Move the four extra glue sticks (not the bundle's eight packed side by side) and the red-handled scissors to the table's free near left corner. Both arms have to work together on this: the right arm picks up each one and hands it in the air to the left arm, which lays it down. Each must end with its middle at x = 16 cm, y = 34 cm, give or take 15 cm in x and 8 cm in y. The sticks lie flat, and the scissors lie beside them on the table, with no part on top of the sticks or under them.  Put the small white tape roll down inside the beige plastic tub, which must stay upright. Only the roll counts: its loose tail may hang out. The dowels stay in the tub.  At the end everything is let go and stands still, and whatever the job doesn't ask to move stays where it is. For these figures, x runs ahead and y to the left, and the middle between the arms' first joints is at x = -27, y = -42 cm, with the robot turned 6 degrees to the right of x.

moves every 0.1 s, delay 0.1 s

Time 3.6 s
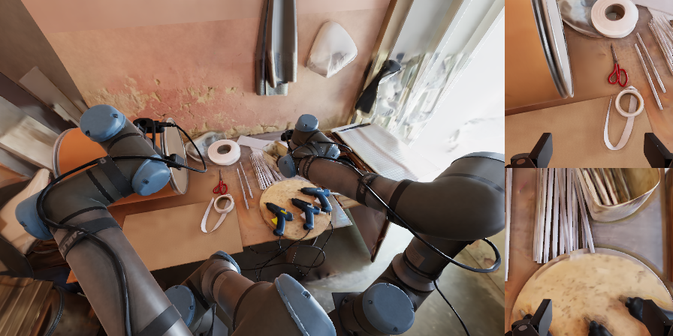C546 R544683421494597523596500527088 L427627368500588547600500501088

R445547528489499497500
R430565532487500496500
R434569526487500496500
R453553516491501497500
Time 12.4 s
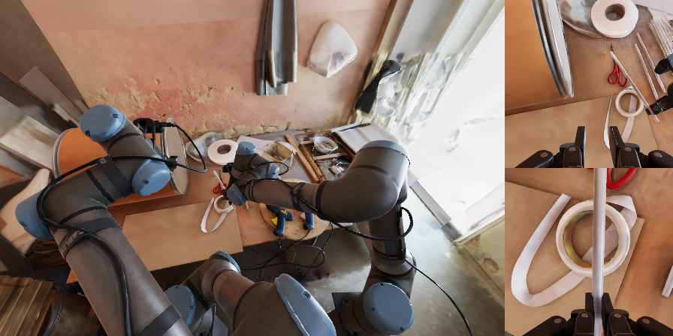C546 R471707383473594481585533542011 L427627368500588547600500501027

R452487385486495509490
R473488411489495506490
R486492442492497503490
R489494450494497503490
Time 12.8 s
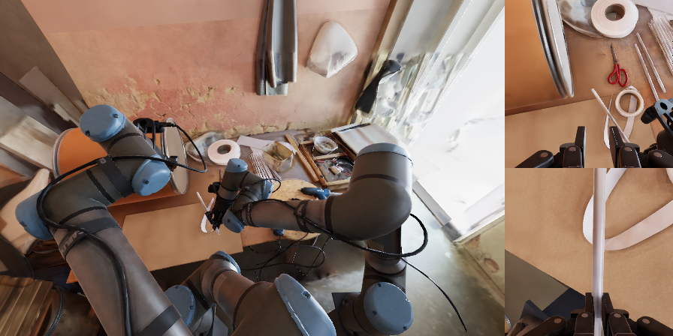C546 R457703347466588465578547541011 L427627368500588547600500501027

R497498488
hold
hold
hold
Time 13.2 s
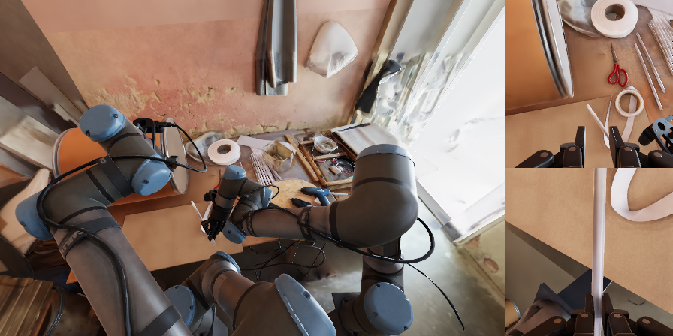C546 R456702339465586462577549541011 L427627368500588547600500501027

L496516502497499496500
L488558504491498484500
L483612503484495468500
L489649493481491452500
L497602492488493466500
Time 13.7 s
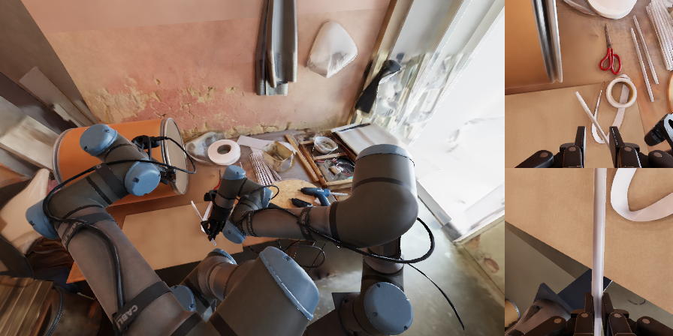C546 R456702339465586462577549541011 L424652369521591536597475506027

L511596483490489461500
L526589480492485456500
L541603474491478441500
L541564482496479452500
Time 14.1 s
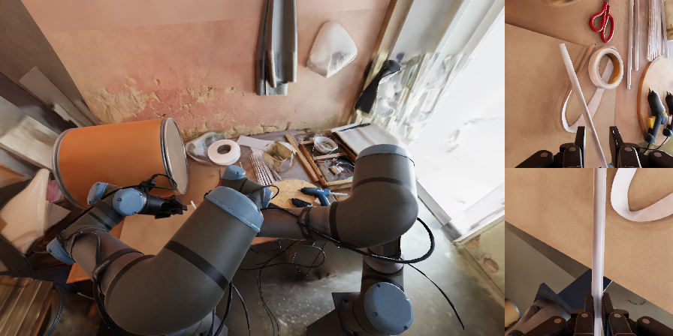C546 R456702339465586462577549541011 L429690362563571532566430526027

L529533490498485469500
L513512496499493487500
L503502500500498497500
L500500500
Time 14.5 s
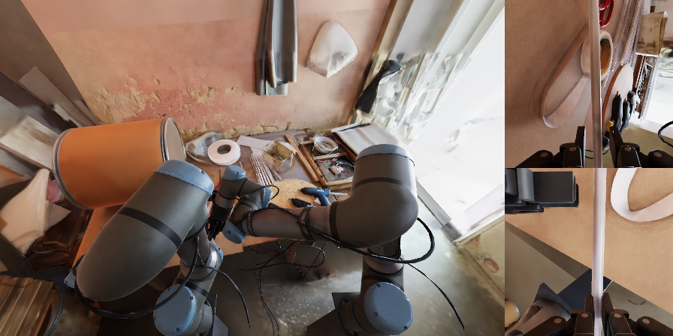C546 R456702339465586462577549541011 L438703359578546543532412536027

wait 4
L504502501
L507503503499500499500
L509505505
L508505505
L508505505499499500500
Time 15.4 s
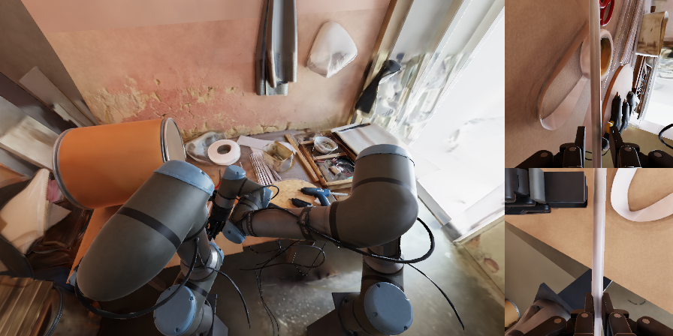C546 R456702339465586462577549541011 L441704360578546543531412537027

L508505505
L507504504
L506504503
L504502502
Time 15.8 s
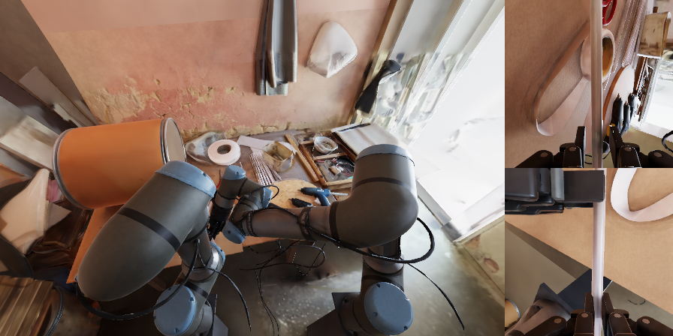C546 R456702339465586462577549541011 L443706361577546543531413538027

L502501501
L500500501499500499473
L499500501500500499473
L499500501500500500474
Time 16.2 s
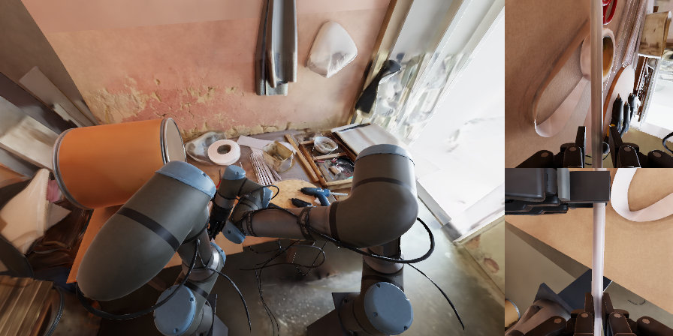C546 R456702339465586462577549541011 L444706362578546543531413538019

L500500500500500500489
L500500500500500500490
L500500500500500500490
R501500501500500500514
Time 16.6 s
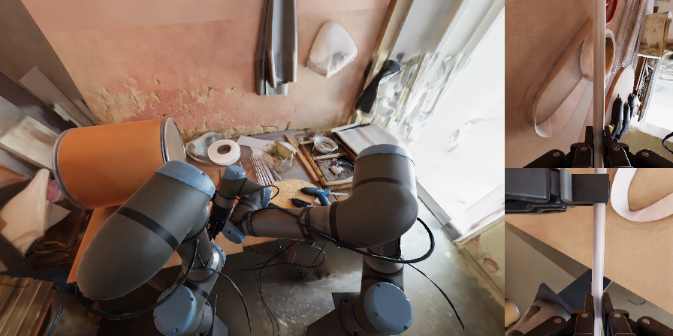C546 R456702339465586462577549541011 L444706362578546543531413538011

R501499501500500500510
R501499501500500500510
hold
R501496502
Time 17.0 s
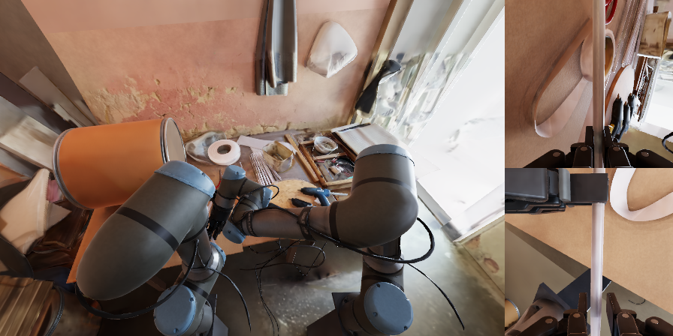C546 R456702339465586462577549541022 L444706362578546543531413538011

R502493503
R503491504
R503491503
R504489504 L496497498
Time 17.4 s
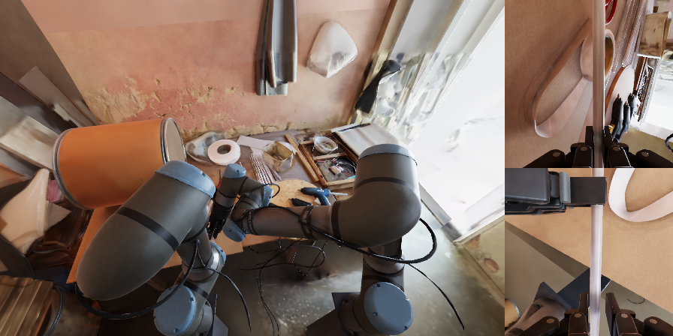C546 R457700340465586462577549541021 L444706362578546543531413538011

R505486505 L493494496
R505484507 L489491495
R505484506 L489490495
R503489504 L492494497
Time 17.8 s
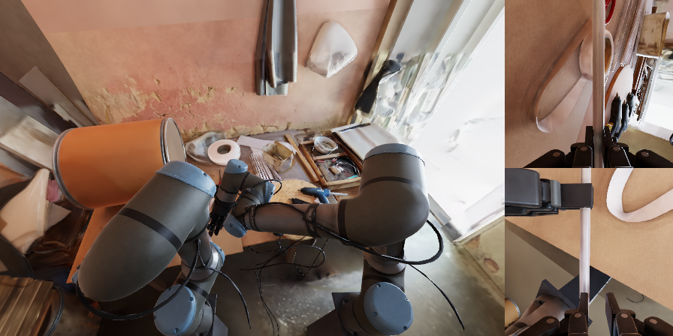C546 R458696342466586462577549541021 L441704361578546543531413538011

R502494502 L497497498
R500498500
R500498500
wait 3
L495503499500501502490
L480510496500504508490
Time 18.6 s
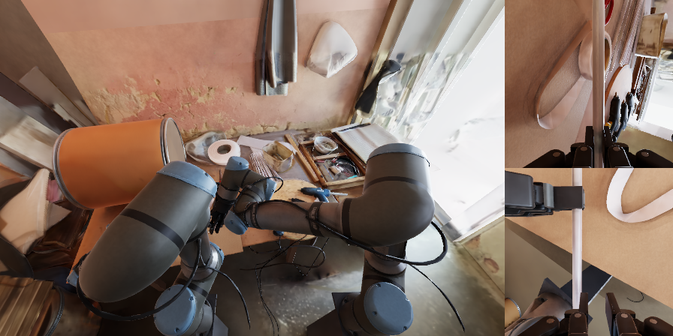C546 R459694342465586462577549541021 L440703360578546543531413538011

L458520493500509516490
L433528488499513525490
L411534485498515531490
L391534482496516536490
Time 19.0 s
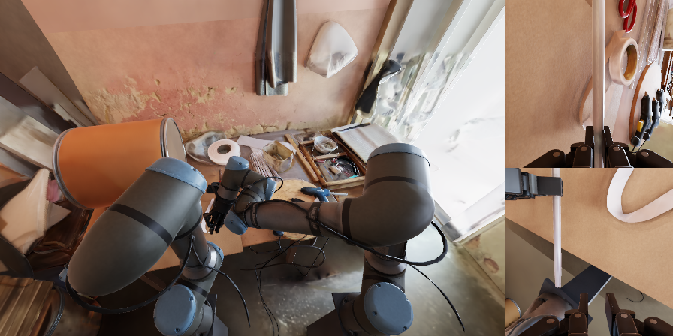C546 R459694342465586462577549541021 L423710356570563534554423534011

L375531480494516538490
L366522478492514539490
L365513477490512538490
L373503477490509535490
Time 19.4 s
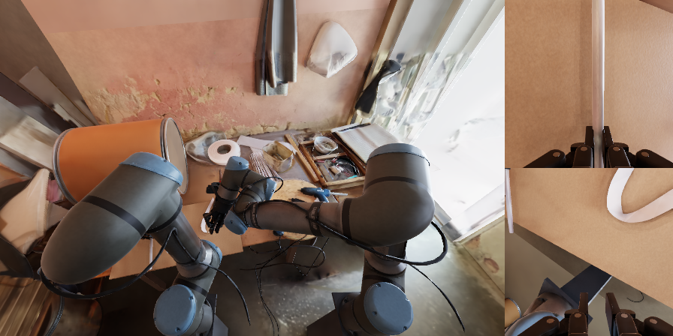C546 R459694342465586462577549541021 L379720348537591516588460525011

L389496479490506530490
L414492482492504523490
L446493489494502515490
L476497495497501507490
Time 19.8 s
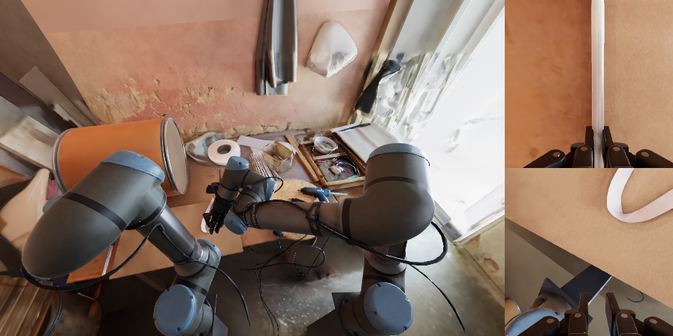C546 R459694342465586462577549541021 L341719340503600503598496520011

L494500499
hold
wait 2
R502504511502501498500
R508516541506504495500
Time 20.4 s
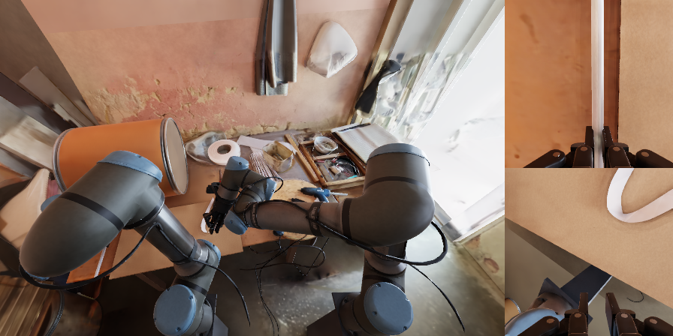C546 R459694342465586462577549541021 L338718340499600501598500520011

R520532582511509489500
R537547617515512484500
R554552634517513480500
R541535589512508486500
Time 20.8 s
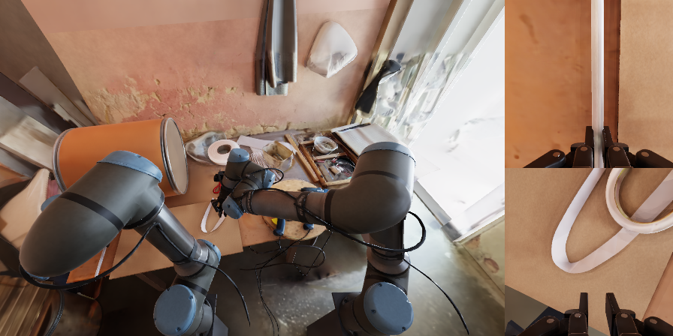C546 R467705373475594479587532538021 L338718340499600501598500520011

R548532585510508485500
R557532584510507484500
R570536600511509482500
R551524563507505488500
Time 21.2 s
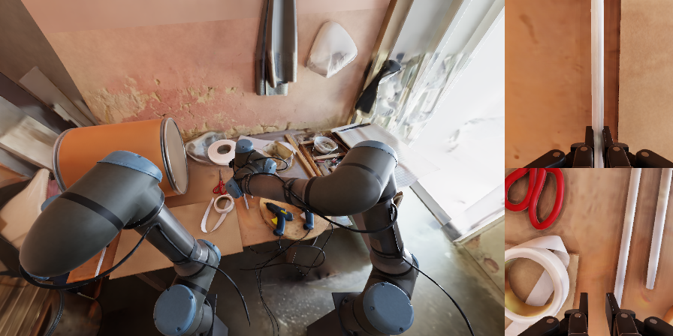C546 R486717407493600495595508531021 L338718340499600501598500520011

R524511529503503494500
R507505507
R502503500
R501503500
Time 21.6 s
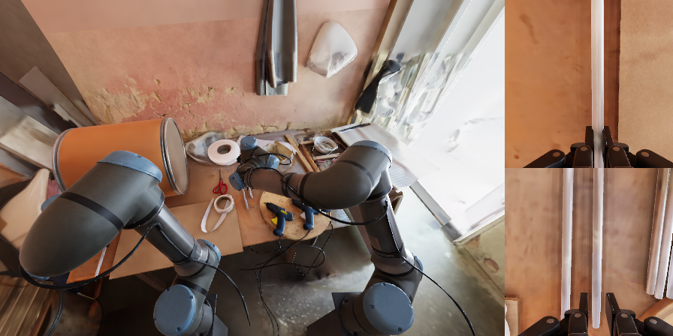C546 R494721419500600500596500528021 L338718340499600501598500520011

R501503500
R501502500
R501502500
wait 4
R501505500 L501505502
R501510500 L502510503
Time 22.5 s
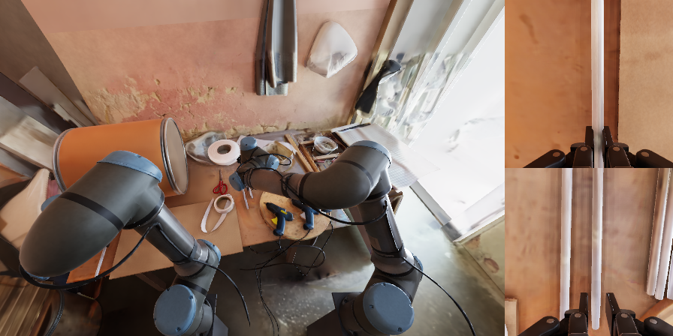C546 R495722419501600500596499528021 L338718340499600501598500520011

R501513500 L503515504
R500513500 L503515503
R500510500 L502515503
R500508500 L502514502
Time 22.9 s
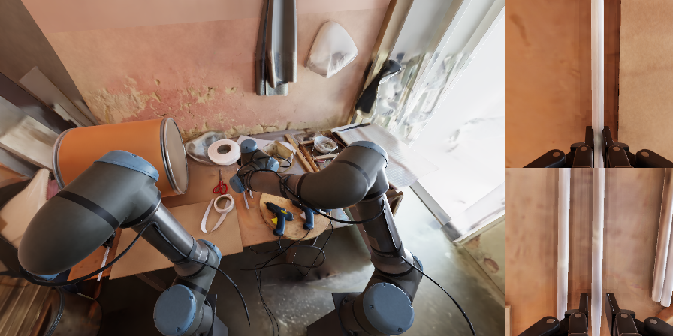C546 R495727419501600500596499528021 L338724341499600501598501520011

R500506500 L501511502
R500507500 L501508501
R500505500 L501503500
R501502500
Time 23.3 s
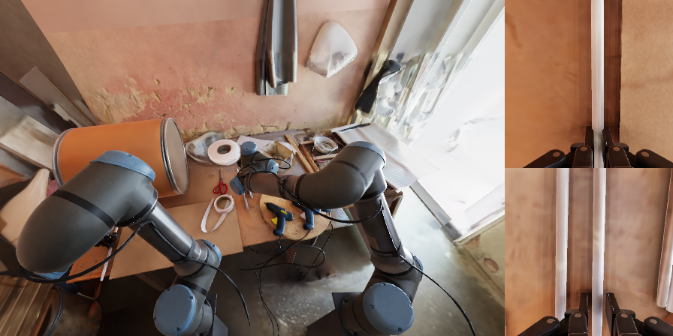C546 R495729419501600500596499528021 L338727342499600501598500520011

L499500499500500499514
L497500499500500500506
R500499501500499500480 L497500499500500500506
R500499502500499500480
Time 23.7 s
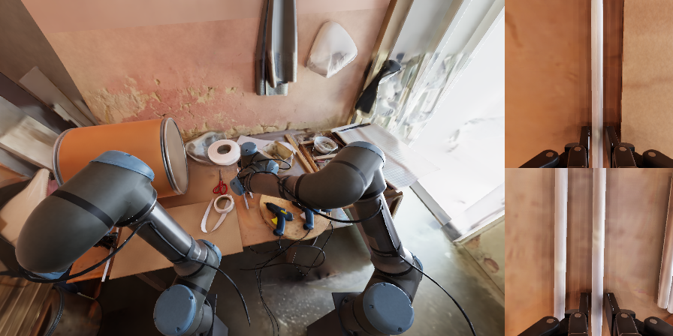C546 R495729419501600500596499528021 L338727342500600501598500520019

R500499502500500500480
R499500501500500500490
R499500500500500500490 L500495499
R499500500500500500490 L500490499
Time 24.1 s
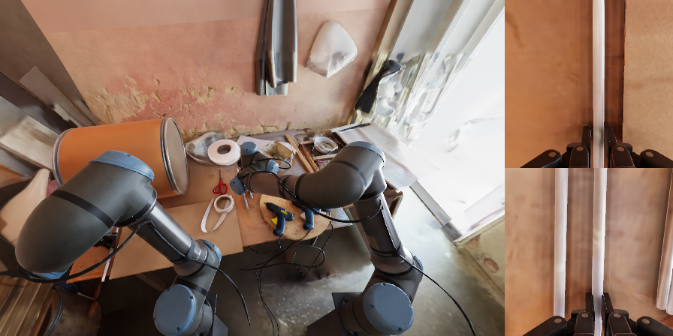C546 R495729419501600500596499528011 L338727342500600501598500520016

R500494500 L500485500
R500488500 L499483500
R500483500 L499484499501500500511
R499481501 L499485499501500500511
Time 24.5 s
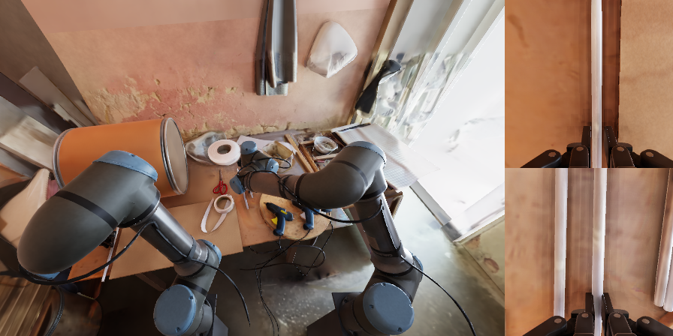C546 R495726419501600499596499528011 L338722341500600501598500520017

R499481501 L499487498500500500511
R499481501 L499487498
R499481500 L500487498
R499481500 L500486499
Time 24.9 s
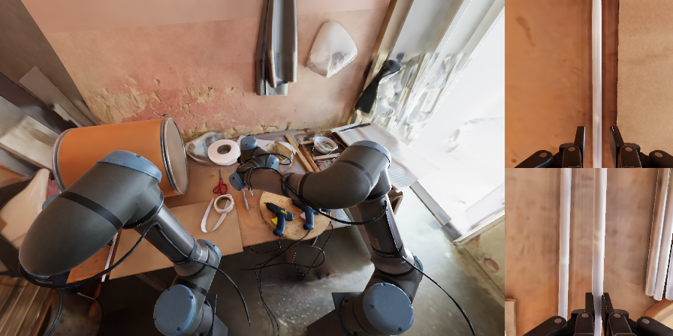C546 R495720419501600499596499528011 L338718341500600501598499520028

R499481500 L499486498
R499481501 L499486498
R499487500 L499491499
R499493500 L500495500
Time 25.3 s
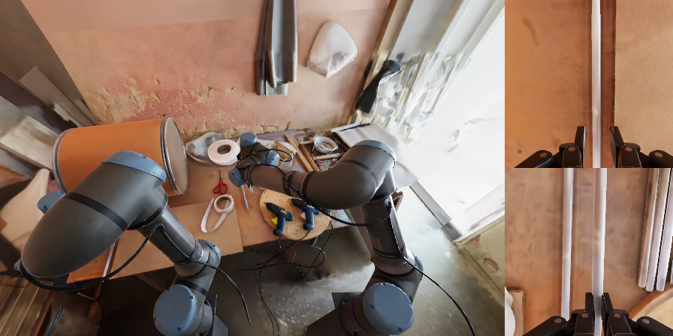C546 R495715419501600500596499528011 L338714340500600501598500520028

R500497500
R500498500
R500498500
hold
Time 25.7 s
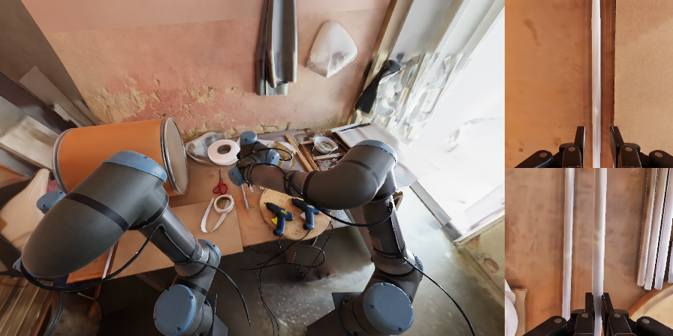C546 R495714419501600500596499528011 L338714340500600501598500520028

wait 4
R491499491499499502490
R468498465496497507490
R440495428492494514490
R421490393488491519490
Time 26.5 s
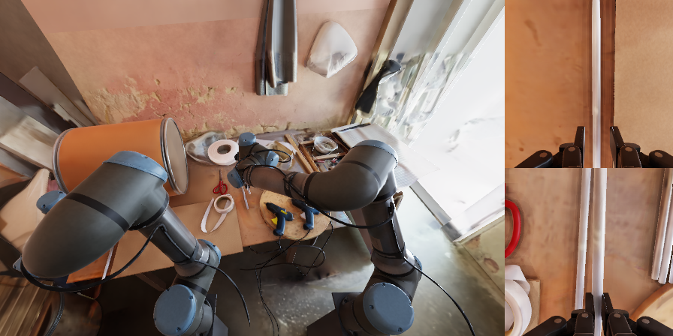C546 R488714412496600497595505530011 L338713340500600501598500520028

R418483369485489522490
R448487410489492514490
R458484408488492513490
R465482404487491513490
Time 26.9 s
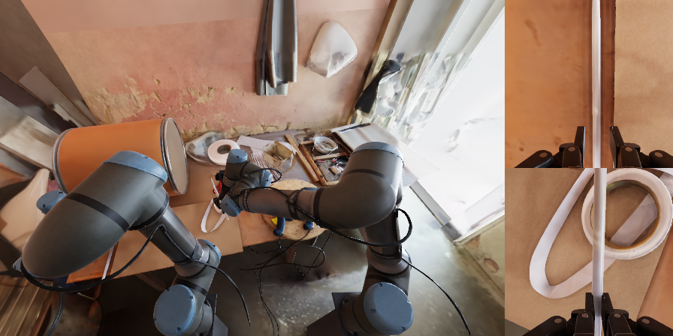C546 R465709373475595480587531538011 L338713340500600501598500520028

R464478384485489515490
R480483424490492510490
R492492466495497504490
R498498491
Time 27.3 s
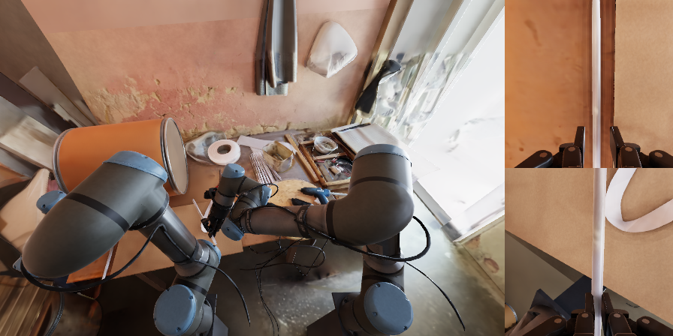C546 R455702341465586463577549541011 L338713340500600501598500520028

hold
hold
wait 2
L507502501501500498500
L528506505503499492500
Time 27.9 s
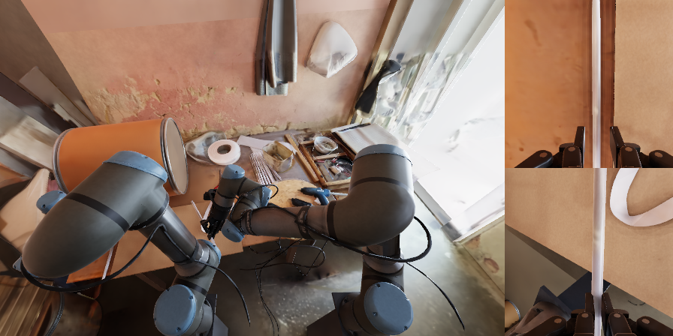C546 R455702340465586462577549540011 L338713340500600501598500520028

L559511511506498484500
L590513516509496475500
L613509520510494469500
L627501521510491464500
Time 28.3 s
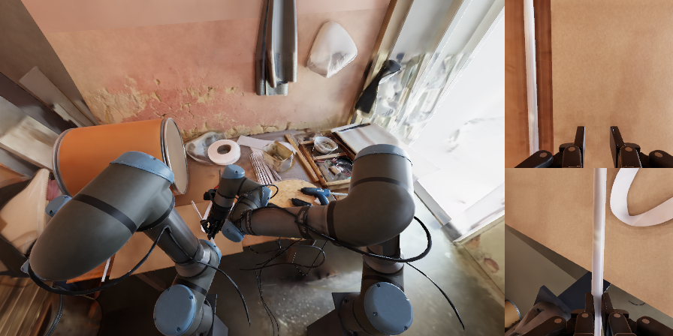C546 R455702340465586462577549540011 L361717344522597510595477522028

L633491522510488462500
L630482521509486461500
L619474520506484462500
L602470518504484465500
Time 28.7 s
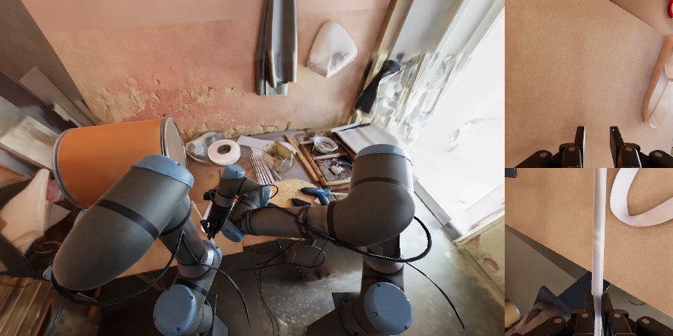C546 R455702340465586462577549540011 L413712354564570530564429530028

L582470515502485470500
L559476512501489477500
L535484507500493485500
L516493503500497493500
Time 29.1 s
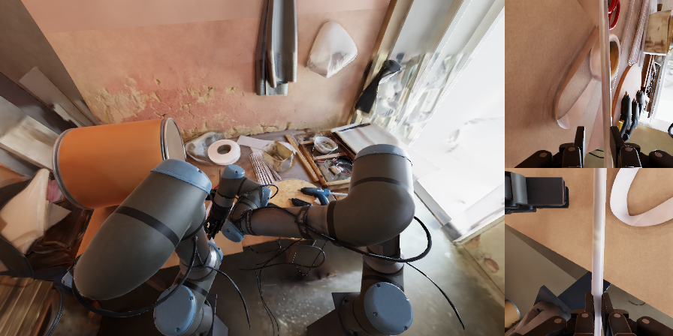C546 R455702340465586462577549540011 L436704358577549542536414536028

L504498501
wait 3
L503502502
L506504503
L509505504
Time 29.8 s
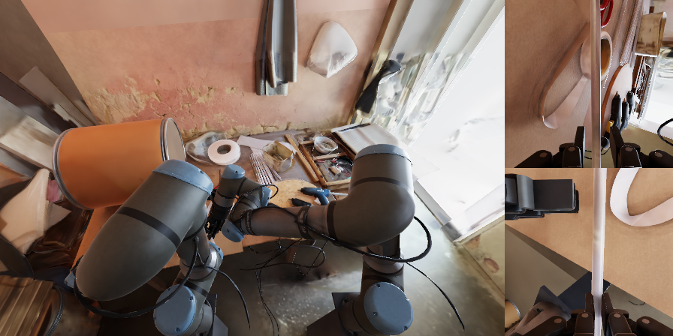C546 R455702340465586462577549540011 L439703359578546543532412536028

L509505504
L509505504
L509505504
L508504504
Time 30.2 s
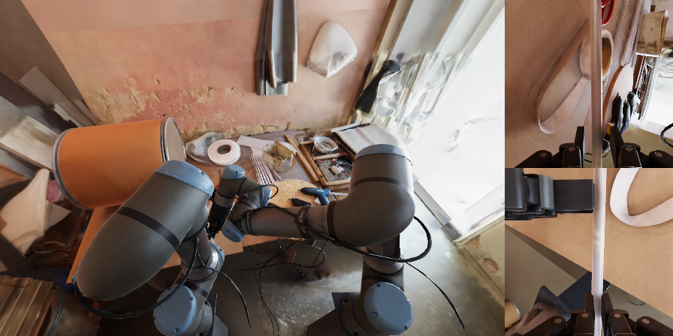C546 R455702340465586462577549540011 L442705361578546543532412536028

L506504503
L503502501
L502501500
L500500500499500500472
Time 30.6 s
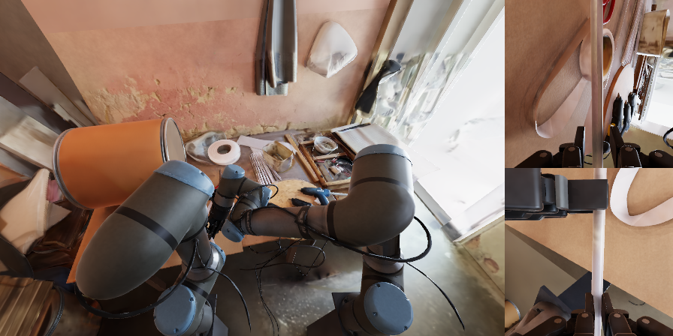C546 R455702340465586462577549540011 L444706362578546543532412536028

L500500501499500500472
L500500501500500500473
L500500501500500500489
L500500500500500500490
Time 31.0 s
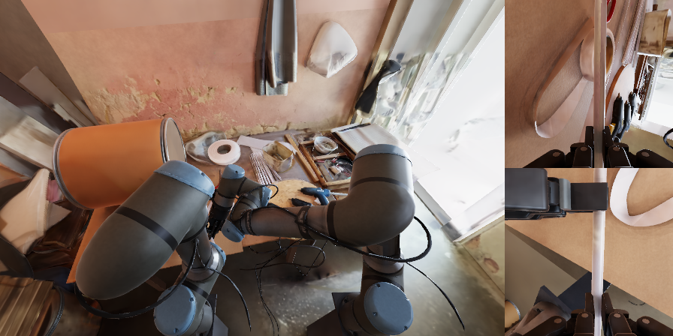C546 R455702340465586462577549540011 L444706362578546543532412536011

L500500500500500500490
R500500500500499500514
R500499500500499500510
R500499500500500500510
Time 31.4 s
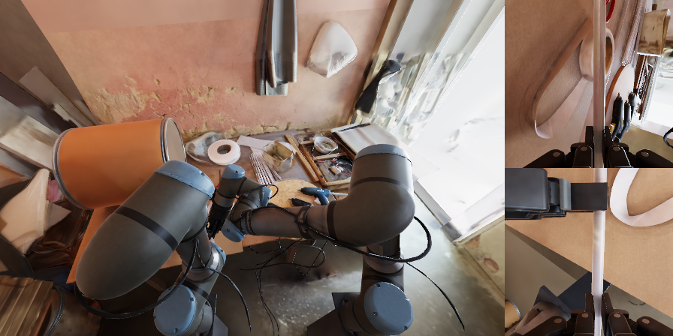C546 R455702340465586462577549541015 L444706362578546543532412536011

hold
R502496502
R503494503
R504491504
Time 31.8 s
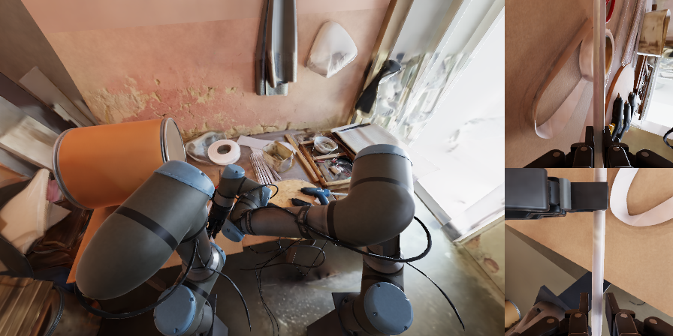C546 R455702340465586462577549540021 L444706362578546543532412536011

R502492504
R504489505 L496497498
R504487505 L492494496
R504488504 L493494497
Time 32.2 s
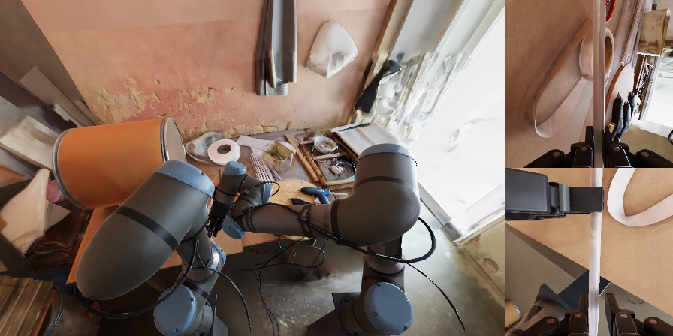C546 R457699342465586462577549540021 L443706361578546543532412536011

R503488504 L493494497
R504487505 L492493496
R503489504 L492494497
R502494502 L496497499
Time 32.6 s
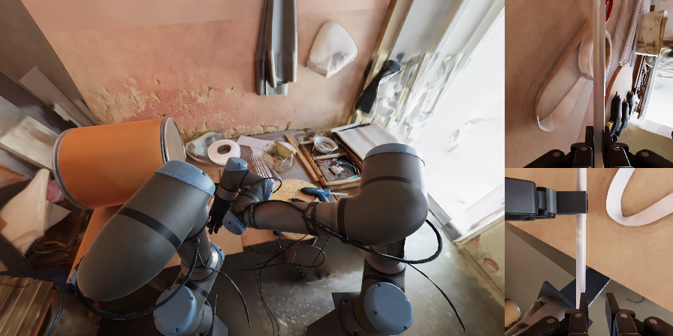C546 R458695343465586462577549540021 L440703360578546543532412536011

L500499500
hold
hold
hold
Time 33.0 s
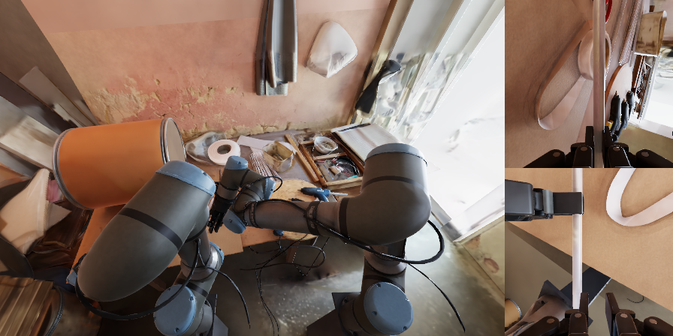C546 R458694343465586462577549540021 L440703360578546543532412536011

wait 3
L494503499500501502490
L479510497500504508490
L455519493500508516490
L429527489499512525490
L405533485498514531490
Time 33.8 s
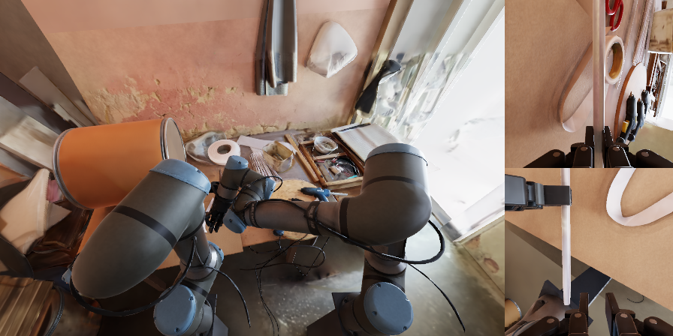C546 R458694343465586462577549540021 L430707358574556538545417534011

L383534482496515536490
L367531479494515538490
L358523477491514539490
L358514475489511538490
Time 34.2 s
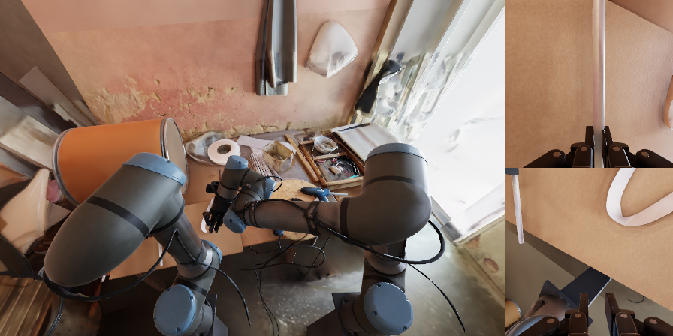C546 R458694343465586462577549540021 L387718351547586521582449526011

L366504475489508535490
L384497476490506530490
L410493481491504523490
L444494487494502514490
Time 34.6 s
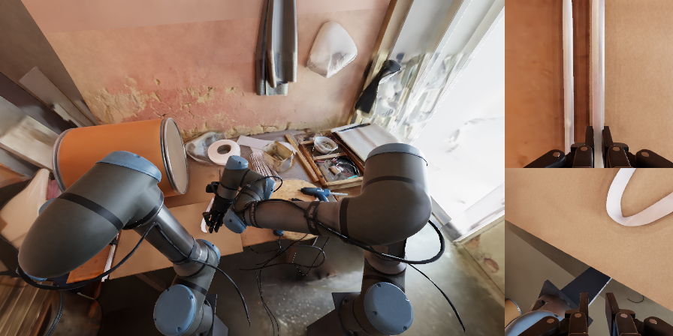C546 R458694343465586462577549540021 L341719341509599505597491520011

L475497494497500506490
L494500498
hold
hold
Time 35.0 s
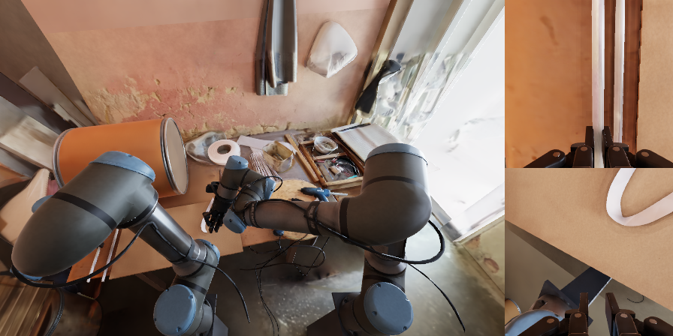C546 R458694343465586462577549540021 L332718339500600501598500520011

hold
R502505509501501498500
R509517532505504494500
R521533563511509488500
R535547589515512483500
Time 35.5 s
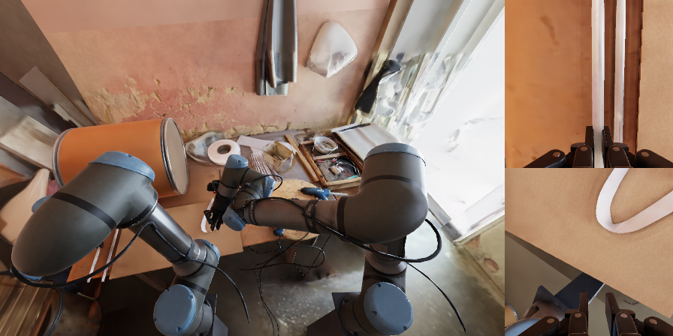C546 R460697350468589466580544540021 L331718339500600501598500520011

R548551603517514479500
R558550606516514478500
R561542596515513479500
R555533578512511483500
